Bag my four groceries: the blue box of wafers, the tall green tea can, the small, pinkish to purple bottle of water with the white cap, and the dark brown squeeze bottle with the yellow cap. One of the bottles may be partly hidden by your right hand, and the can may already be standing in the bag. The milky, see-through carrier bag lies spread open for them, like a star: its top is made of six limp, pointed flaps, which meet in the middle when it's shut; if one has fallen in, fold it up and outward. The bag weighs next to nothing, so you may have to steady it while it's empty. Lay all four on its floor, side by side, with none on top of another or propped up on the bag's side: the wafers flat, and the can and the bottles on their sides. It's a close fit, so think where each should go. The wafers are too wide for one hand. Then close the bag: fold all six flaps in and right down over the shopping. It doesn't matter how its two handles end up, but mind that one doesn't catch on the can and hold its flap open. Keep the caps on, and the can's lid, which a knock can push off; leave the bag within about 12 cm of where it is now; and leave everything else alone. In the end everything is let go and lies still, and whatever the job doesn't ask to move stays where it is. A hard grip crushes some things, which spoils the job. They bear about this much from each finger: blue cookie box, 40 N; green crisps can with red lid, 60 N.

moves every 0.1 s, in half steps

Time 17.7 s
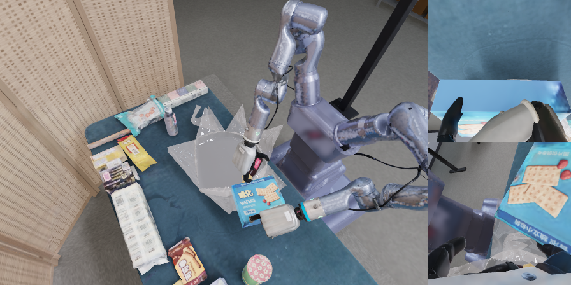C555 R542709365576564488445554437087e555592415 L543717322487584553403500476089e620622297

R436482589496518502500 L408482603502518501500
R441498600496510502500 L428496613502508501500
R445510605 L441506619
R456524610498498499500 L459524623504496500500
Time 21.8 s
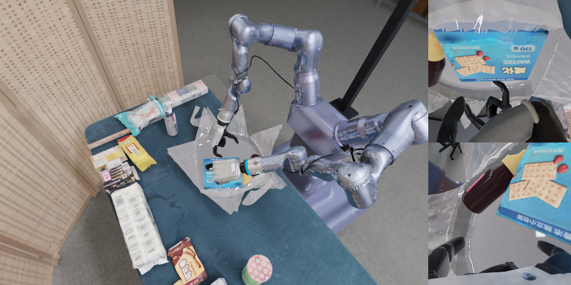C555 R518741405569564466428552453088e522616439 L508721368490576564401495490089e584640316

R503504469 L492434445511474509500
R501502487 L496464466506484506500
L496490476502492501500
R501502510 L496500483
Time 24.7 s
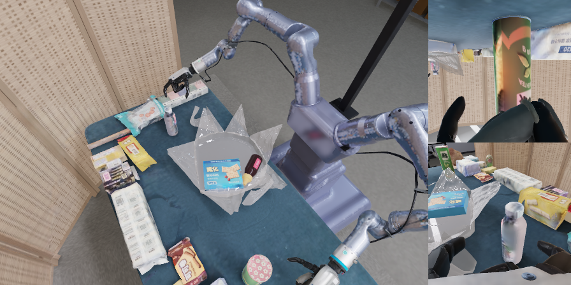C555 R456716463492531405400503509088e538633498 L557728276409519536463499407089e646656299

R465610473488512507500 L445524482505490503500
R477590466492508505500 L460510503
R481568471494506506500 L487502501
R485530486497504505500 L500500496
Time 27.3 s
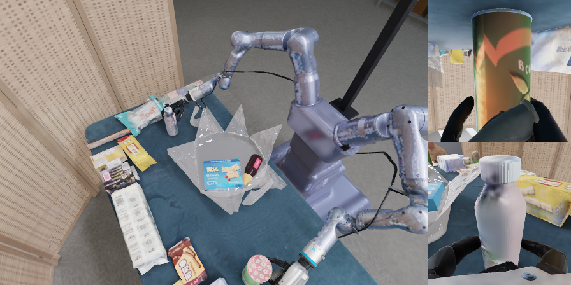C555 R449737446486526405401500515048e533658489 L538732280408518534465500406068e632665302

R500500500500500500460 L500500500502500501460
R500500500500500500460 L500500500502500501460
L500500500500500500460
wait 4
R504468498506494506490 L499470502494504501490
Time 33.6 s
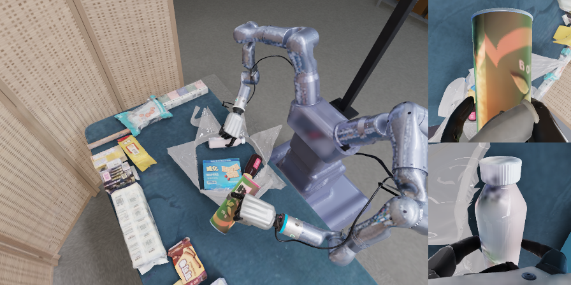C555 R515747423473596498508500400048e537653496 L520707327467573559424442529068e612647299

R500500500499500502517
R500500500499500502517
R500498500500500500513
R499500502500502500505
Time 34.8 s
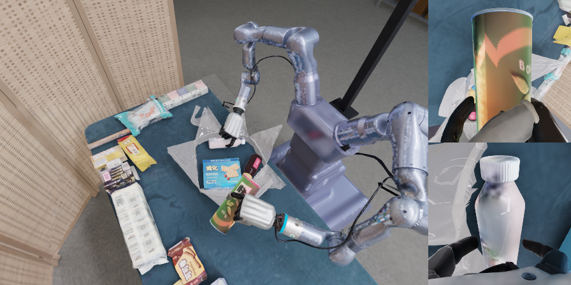C555 R515747424473596498508500400054e537652496 L520707328467574558424442531068e611647299

R499456502 L492502554476522504490
R497430501498502499500 L488504585468534506490
R499414494493502496500 L488508597461538506490
R505410518484516480500 L488508604460542507490
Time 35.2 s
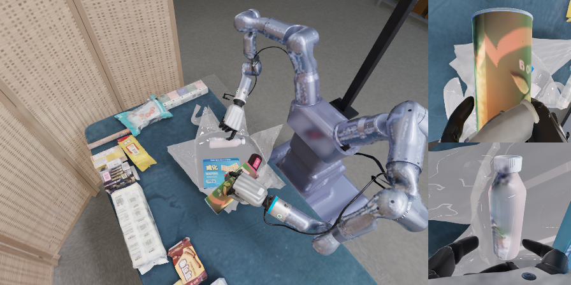C555 R516735427480598498504499400054e537639499 L518708345476586546438450561068e602642302

R512414541477528466500 L487508601460542507490
R517424559475534458500 L487512601460540507490
R518428561473536457500 L489512607460540507490
R518436564475536458500 L491518606461536506490
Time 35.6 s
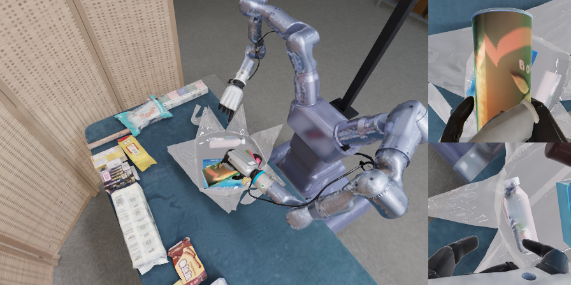C555 R520722440511598483474486404054e542625502 L515710367481595525463469587068e590635310

R521440563475534458500 L495520608463534505490
R527454569475534458500 L500528607469530504490
R531466574476534456500 L502530604473526504490
R538484581474534455500 L505534600477522502490
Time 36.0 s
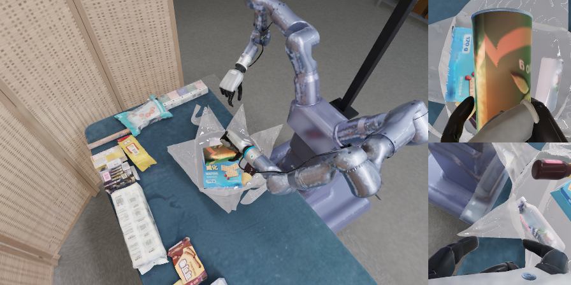C555 R527715456537583459443485419054e547620504 L515715389482598509483488598068e579631322

R543496585475534458500 L505532600481520504490
R550510585476534456500 L504540586483516504490
R550512582476532456500 L504546576485514502490
R539510565481526466500 L500554540489508502490
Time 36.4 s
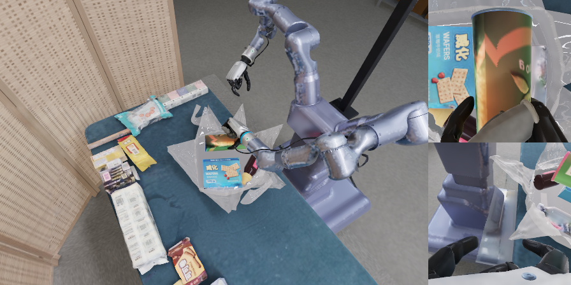C555 R537717475548560436421498439054e553627509 L516724406480598500495499600068e573634334

R528508549486518477500 L500556514
R513500520491508492500 L498536496
R502496501 L499510497
R496490488495498504500 L497498498
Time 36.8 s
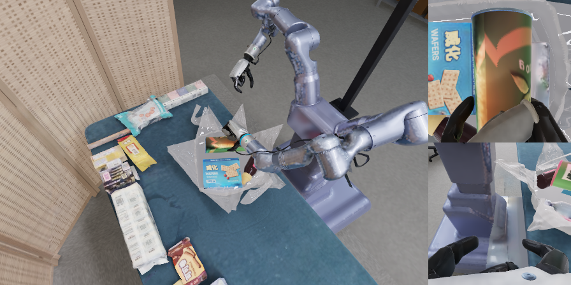C555 R540719480548554431417502444054e555631511 L516730407480598499495500600068e572639337

R495490490
R495492490
R497492491
R498494492
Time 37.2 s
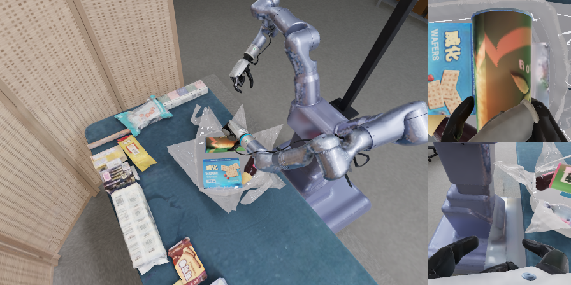C555 R540718480548553430417500444054e555632511 L516730407480598499495500600068e572639337

R499496494
R499498497
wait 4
L500518500
L497538501501500498490
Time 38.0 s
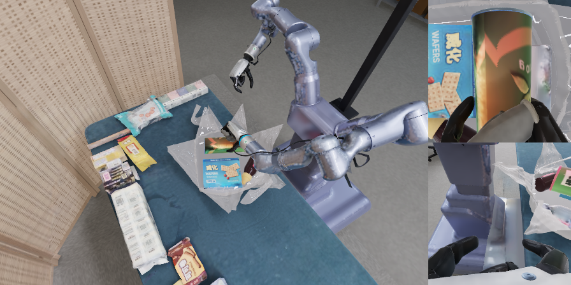C555 R540718479548553430418500443054e555632511 L515732406480598499494500600068e572641337

L502546504
L502540504500502496490
L504532505
L502528504
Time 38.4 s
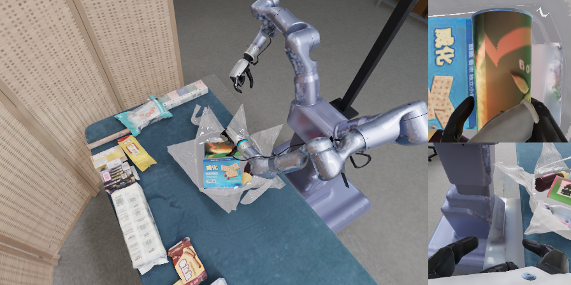C555 R540718479548553430418500443054e555632511 L515739406481598499495500600068e572648340

L506524506
L505524503
L505514503
L505506503
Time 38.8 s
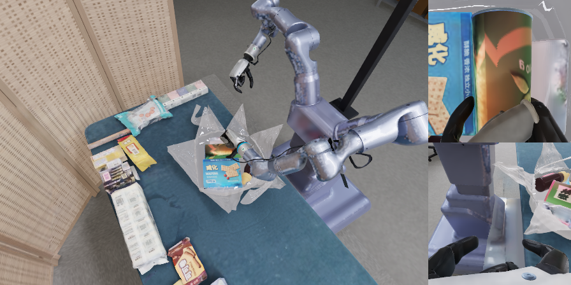C555 R540718479548553430418500443054e555632511 L515743406482598499495500600068e573651342

L502500504
L502500504
L502500504
L503500502
L502500501
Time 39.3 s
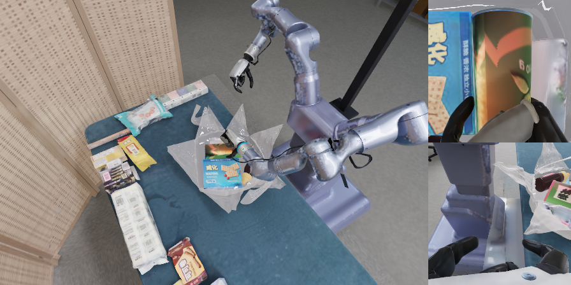C555 R540718479548553430418500443054e555632511 L515743406482598499495500600068e573652342

hold
hold
hold
L500500500500500500515
L500500500500500500515
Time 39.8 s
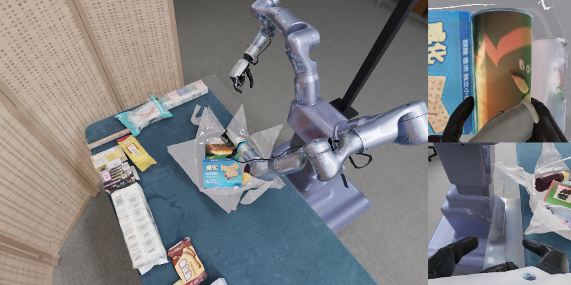C555 R540718479548553430418500443054e555632511 L516743406482598499495500600069e573652342

L500500500500500500511
L500502500500500500505
hold
hold
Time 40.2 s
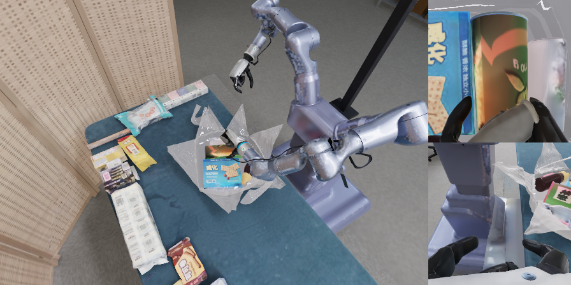C555 R540718479548553430418500443054e555632511 L515743407482598499495500600072e573651342

hold
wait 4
R500500500500500500460 L500474500
R500500500500500500460 L500448500
R500500500500500500467 L493422496503498499500
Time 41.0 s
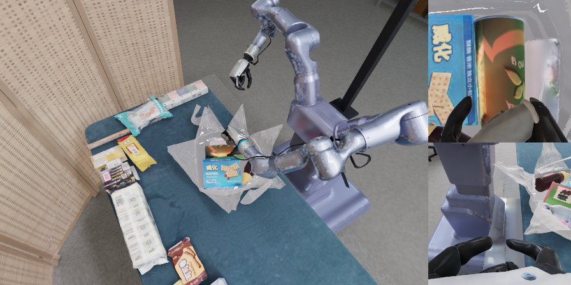C555 R540718479548553430418500443010e555632511 L516736406483598499495500600072e573645338

R500500500500500500485 L496414488506494499500
L495422442520470487500
L498434399536450473500
L494446368542438468500
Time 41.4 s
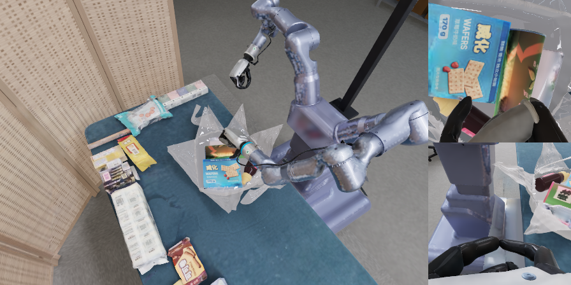C555 R540718479548553430418500443000e555632511 L516722392494599514470485594072e578635325

L495446371547436468500
L496448369548436466500
L497450367547436468500
L496460369546436470500
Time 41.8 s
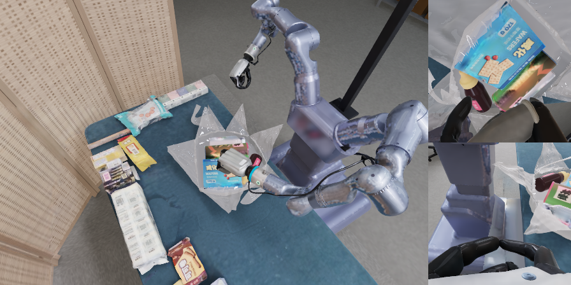C555 R540718479548553430418500443000e555632511 L515712365504588547426471561072e591632309

L496470369547436468500
L495488371545436467500
L495502371543438466500
L497522375543438466500
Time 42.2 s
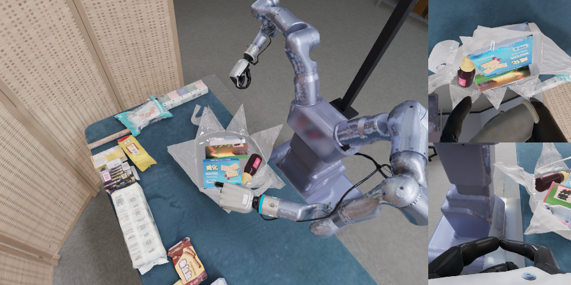C555 R540718479548553430418500443000e555632511 L514710339495566575403480511072e601630302

L495534371539438468500
L498534396534450472500
L500528419526460478500
L500516460512480489500
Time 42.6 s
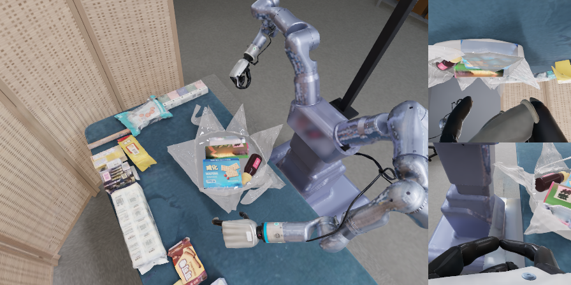C555 R540718479548553430418500443000e555632511 L514716319479551584403499476072e604631300

L501506487504494498500
hold
hold
hold
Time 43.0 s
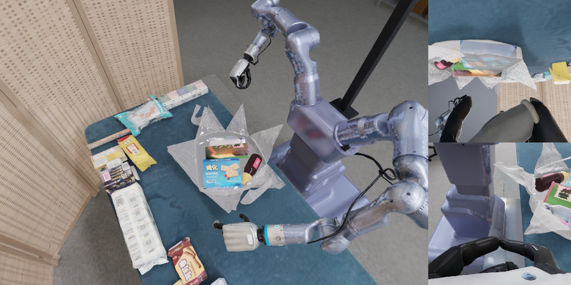C555 R540718479548553430418500443000e556632511 L514717318478550584403500475072e604632300

hold
hold
R503532495 L498534503500500500460
R505566492 L498568503500500500460
R509594487 L504598512499500497460
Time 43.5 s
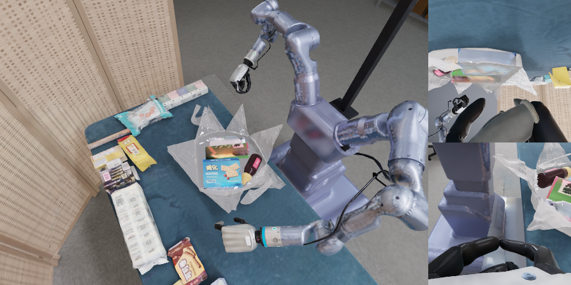C555 R540727477548553430418499443000e556639511 L513726319478550584403499475028e603640302

R508604484 L503606514499500497467
R494582451 L501582553501502498482
R479554422 L500554588
R469508404 L495500604
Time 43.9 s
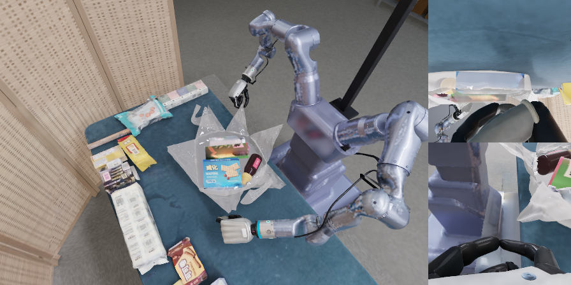C555 R538741466548554431418499443000e554648509 L514740332480552583403499477000e600652305

R471478405 L497468598506496499500
R473440421 L493432581504498500500
R478418434500498500500 L496414573503500499500
R475426427504490505500 L494424584496508500500
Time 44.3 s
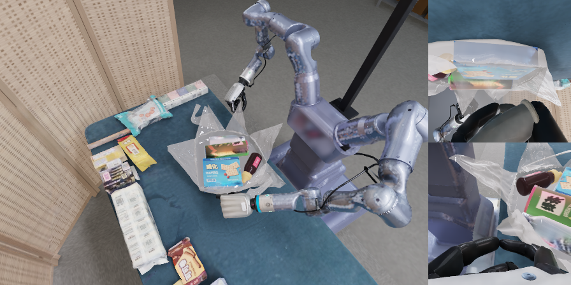C555 R533729450549555432419499441000e546636505 L513727349481553583402499479000e596644306

R472440411507482507500 L494444594488514500500
R469466400511470512500 L499474606479524499500
R469486397517462518500 L497494608473530497500
R471510401518456521500 L500520604471534498500
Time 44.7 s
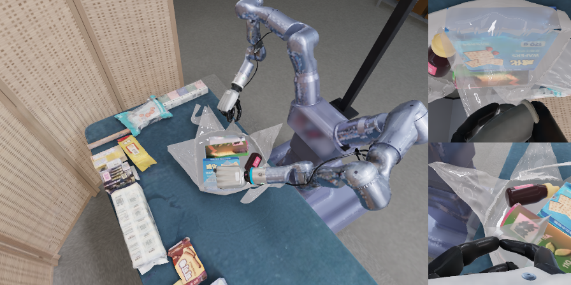C555 R526724430555567451435497424000e536626496 L512723370496567574400497498000e584635316

R474528407518454521500 L501536598469536497500
R480538428515464517500 L501542572476526497500
R483534441511476512500 L500538555487518499500
R488532459508486505500 L501538536492510497500
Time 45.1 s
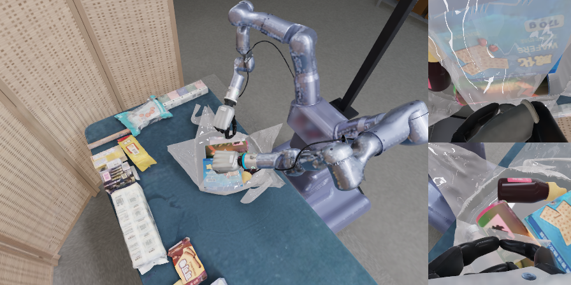C555 R522730416556577471455499411000e528628486 L512730384509577563401499515000e575636328

R488524466503492502500 L502532530494506498500
R490524475503496502500 L503528525
R491522473502496504500 L501528524496504500500
R496514483 L499516513
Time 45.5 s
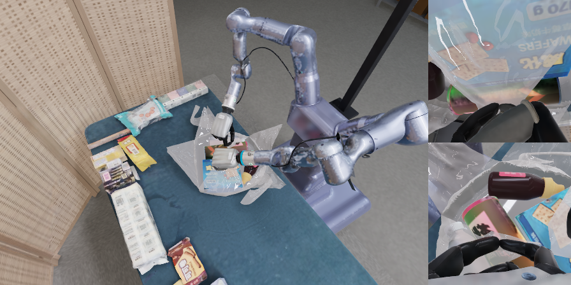C555 R520734410555579473458499409000e525632483 L512736390511579561402500518000e573640334

R499508497 L500506504
R501506506
R502506504
R502506504
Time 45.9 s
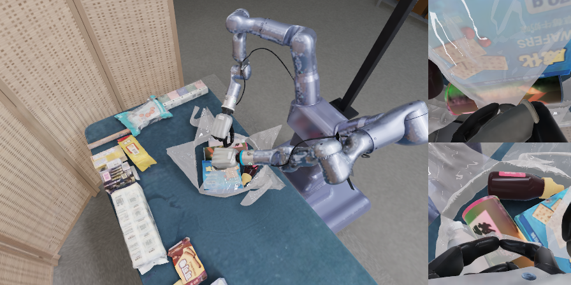C555 R520734409555579473458499409000e525633482 L512736390511579560402500518000e573641334

R501506506
R501506506
R502506504
R502506504
R501506506
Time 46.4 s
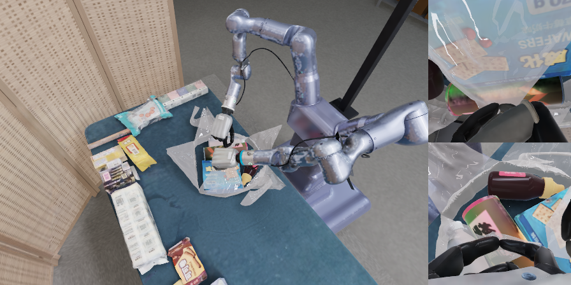C555 R520734409555579473458499409000e525633482 L512736390511579560402500518000e573641334

R501506506
R502506504
R502506504
R500478512504508493540 L507476493501502503540
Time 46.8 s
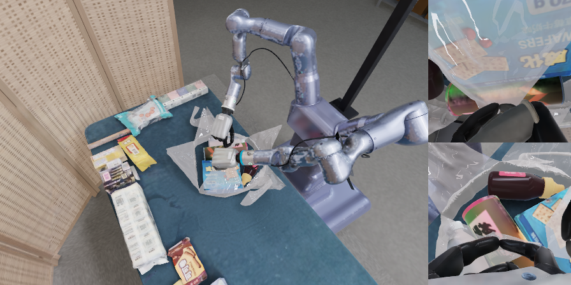C555 R520734409556578473457500410006e525631482 L512736390512579560402500519007e573640333

R495448518505516489540 L514452485498506506540
R470426524506536480540 L531428474494518517540
R452418526506550473540 L548420469490528527540
R428432530507560467540 L573430468485540538540
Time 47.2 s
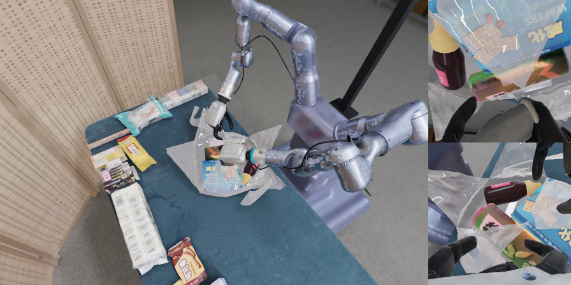C555 R512719414559569459434512426065e529614482 L520722385509584554407487535066e579632323

R414448530509566463532 L585440471481550547532
R408458532510568462518 L594450472480554549518
R408458529510570462508 L594450472482554550508
R407470523511568460500 L599462478482554550500
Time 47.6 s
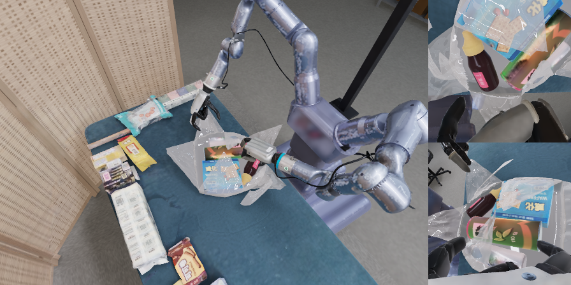C555 R493710420549557434413538468087e533601473 L539712379495592540436467569088e590631310

R406478521511568460500 L602472485480556549500
R409502513511568460500 L608500498481554547500
R408520503510568462500 L613520506481552547500
R427528499509554468500 L614542519486548541500
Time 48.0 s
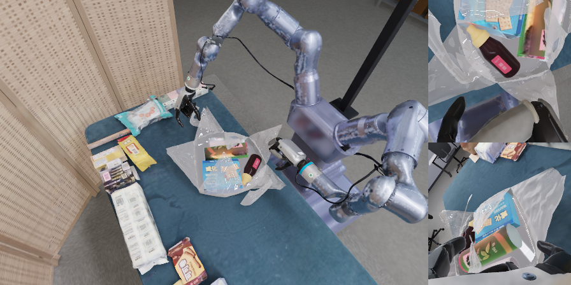C555 R474711421527550417423563513087e528602457 L561714379475592531481464591089e596637305

R443526497509542475500 L606550523488544537500
R469516499506522487500 L588546523489534528500
R493504500502504497500 L569534518491526521500
R502500504 L535518508496514509500
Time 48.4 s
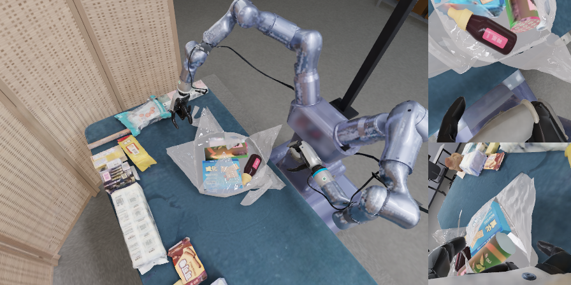C555 R468714420519550416431568525087e524608450 L577722383465588531508470595089e599647305

L513506501
hold
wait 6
R497530493 L498530511
R494560487 L497560519
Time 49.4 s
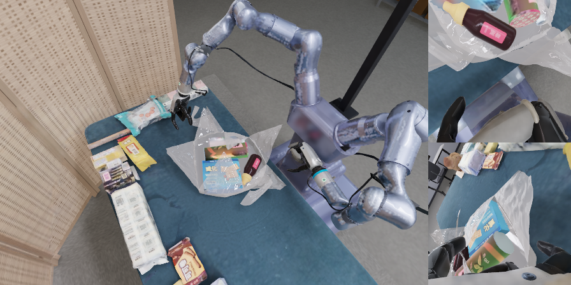C555 R468718420519550416431568525087e523611449 L578726384465588531510470595089e599651306

R494580480 L494582527
R490584475 L493588529
R496568450 L484572547
R502548430 L474552562
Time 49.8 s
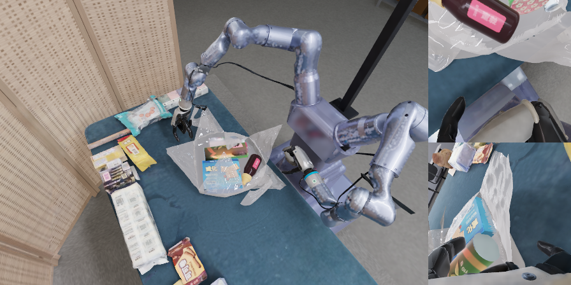C555 R468733413519550416432569526087e520622443 L576742392465588531510470595089e599665313

R506516413 L463524576
R511498409 L457504582
R523460439 L449464553493502500500
R536432473 L450438518485506497500
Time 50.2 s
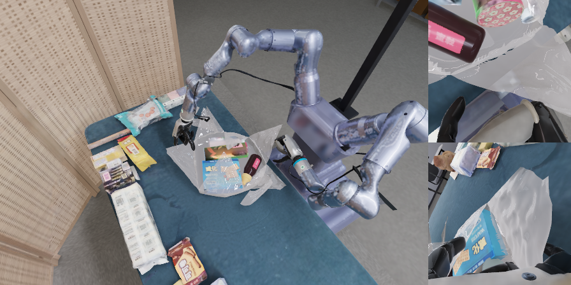C555 R471729399519550416432569525087e522620435 L568739404466590529511473596089e592663318

R547428501498494499500 L440428490476508497500
R562436507497488498500 L439432480472510496500
R575452513492480497500 L429440474466512497500
R582462510488472497500 L423448472460514496500
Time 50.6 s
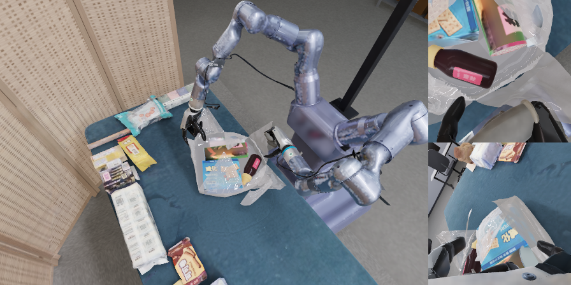C555 R485717401530547417430570515087e527606442 L555726400473596511517493598089e581637320

R582482512484464495500 L414462475463512514500
R582496512481458493500 L408476477468512532500
R570510509479460491500 L417500478471508538500
R561518506481462493500 L418508483474508545500
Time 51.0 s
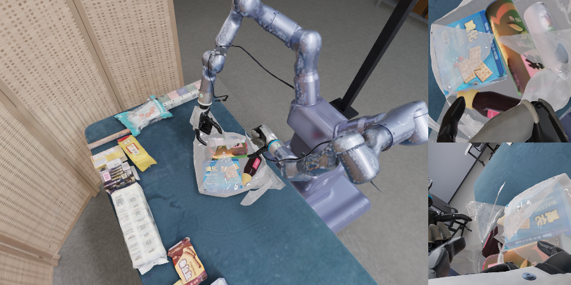C555 R501718405557535425434574485087e525606459 L537723395451587493523521595089e577624327

R551518502484470495500 L436520485482506531500
R546516499489480495500 L445522486487504520500
R538514496492488497500 L458518487492502512500
R533512497494490498500 L467514488
